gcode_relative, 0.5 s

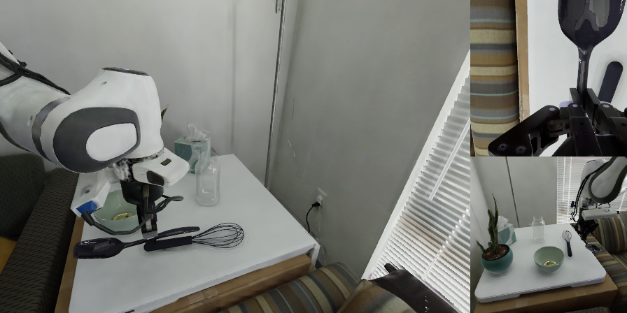R 558 -13 113, -1 1 -100, 56 83 0, 12. Camera 330 -350 508, 77 46 -45, 53 -84 6

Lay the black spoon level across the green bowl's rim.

G91 G1 X32.8 Y66.4 Z6.0 A-0.2 B1.2 C-3.5 S0.0
